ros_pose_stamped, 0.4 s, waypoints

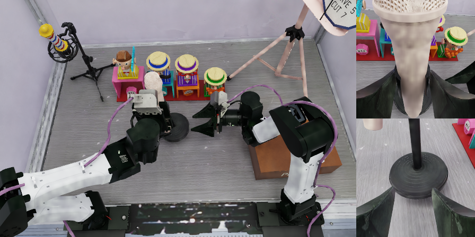R 296 -21 98, 9 99 -7, 100 -9 -3, 49. L 276 88 250, 99 -12 -11, -10 -98 14, 42. Camera -167 13 957, 49 3 -87, -2 -100 -4
right_pose: {position: {x: 0.2958, y: -0.0209, z: 0.0983}, orientation: {x: -0.546, y: -0.485, z: -0.497, w: 0.468}}
right_gripper: {position: 0.0492}
left_pose: {position: {x: 0.2756, y: 0.0884, z: 0.2496}, orientation: {x: 0.745, y: 0.009, z: 0.661, w: 0.087}}
left_gripper: {position: 0.0416}

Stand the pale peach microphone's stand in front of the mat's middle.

right_gripper: {position: 0.0498}
left_pose: {position: {x: 0.2786, y: 0.0799, z: 0.2267}, orientation: {x: 0.760, y: -0.010, z: 0.647, w: 0.064}}
left_gripper: {position: 0.0000}
